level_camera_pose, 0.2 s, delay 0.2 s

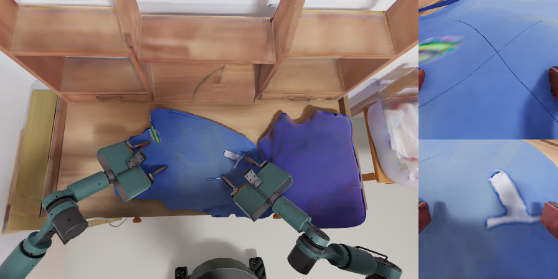R 111 738 92, -55 57 60, 73 -1 68, 85. L -142 735 132, 65 59 48, 59 0 -81, 86. Base. Camera 788, 3 97 24, 100 -3 0
R528684273445557560573499568085 L464684283565559548559500419086 B500500500

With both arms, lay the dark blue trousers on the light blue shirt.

R531671269444557561575502567086 L463670280566557549561497421086
